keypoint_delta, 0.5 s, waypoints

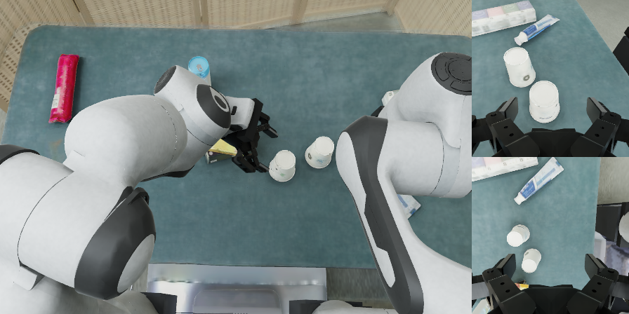R 269 773 266, -1 100 1, -5 0 -100, 85. L 87 960 347, 68 71 -21, -27 -3 -96, 85. Camera 1100, 1 94 33, 100 -1 0

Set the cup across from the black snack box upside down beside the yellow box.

L511524506505504505500498515
